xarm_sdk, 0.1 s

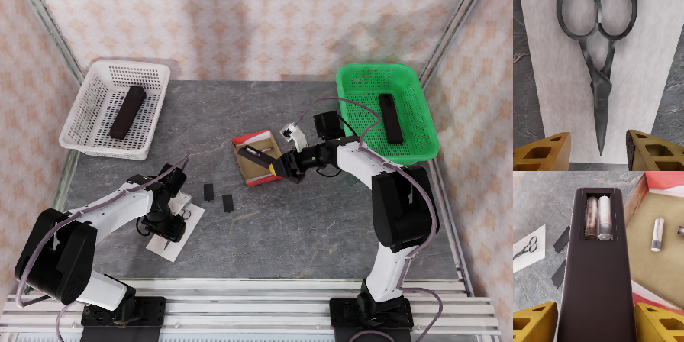R 373 -76 105, 13 79 -60, 69 -51 -51, 47. L 198 217 28, -3 1 -100, -38 -92 0, 36. Camera -140 -20 981, 49 0 -87, 1 -100 0
right.set_servo_cartesian([372.7, -75.7, 104.8, -139.7, -37.6, 26.0])
right.set_gripper_position(410)
left.set_servo_cartesian([198.0, 217.5, 27.5, 179.8, 1.8, -22.6])
left.set_gripper_position(315)

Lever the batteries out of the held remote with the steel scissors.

right.set_servo_cartesian([372.9, -76.0, 104.5, -139.7, -37.6, 26.0])
right.set_gripper_position(0)
left.set_servo_cartesian([205.9, 214.3, 14.8, 179.9, 0.9, -22.6])
left.set_gripper_position(316)
